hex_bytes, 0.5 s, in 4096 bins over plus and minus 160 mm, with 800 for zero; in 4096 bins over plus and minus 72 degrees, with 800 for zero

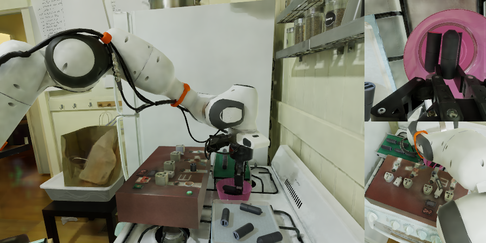R 179 378 677, -3 100 1, 35 0 94, 21. Camera 420, -1 20 98, 100 4 0

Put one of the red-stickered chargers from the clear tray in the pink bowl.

80C807802800800800FFF
